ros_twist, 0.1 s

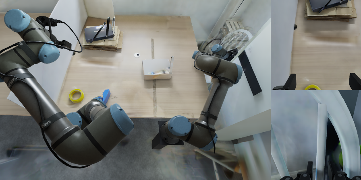R 633 -981 -15, -14 -86 -50, -98 19 -5, 28. L 368 367 415, 46 1 -89, 0 -100 -1, 87. Camera -200 -49 1006, 47 0 -88, 2 -100 1

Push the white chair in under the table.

right_twist: {linear: {x: 0.002, y: -0.001, z: 0.007}, angular: {x: 0.00, y: 0.00, z: 0.00}}
right_gripper: {position: 0.028}
left_twist: {linear: {x: 0.000, y: 0.000, z: 0.000}, angular: {x: 0.00, y: 0.00, z: 0.00}}
left_gripper: {position: 0.087}
